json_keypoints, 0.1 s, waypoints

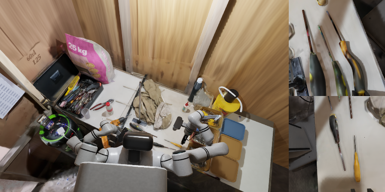R 209 -317 134, -16 5 -99, 91 -37 -17, 27. L 267 111 19, 21 -29 -93, -75 57 -35, 15. Camera -180 -49 1373, 51 3 -86, 8 -100 2
{"right": {"points": [228.5, -323.5, 251.9, 187.4, -308.8, 137.6, 230.2, -325.9, 129.6]}, "left": {"points": [242.3, 146.5, 131.0, 254.5, 121.0, 13.1, 280.4, 101.4, 25.1]}}

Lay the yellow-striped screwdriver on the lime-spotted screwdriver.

{"right": {"points": [228.2, -322.8, 251.8, 186.9, -308.6, 137.5, 230.3, -326.1, 129.5]}, "left": {"points": [242.7, 146.2, 130.4, 260.1, 117.1, 14.9, 275.1, 105.8, 21.7]}}
